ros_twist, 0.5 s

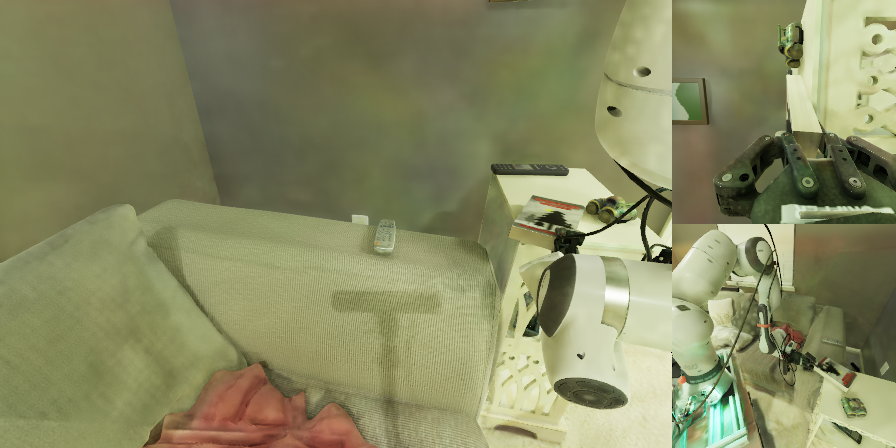R 475 -151 17, 48 -88 1, 1 0 -100, 31. Camera 288 502 391, 71 -48 -51, -58 -81 -5

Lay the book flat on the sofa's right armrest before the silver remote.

twist: {linear: {x: -0.003, y: 0.005, z: 0.035}, angular: {x: -0.01, y: 0.01, z: 0.00}}
gripper: {position: 0.000}
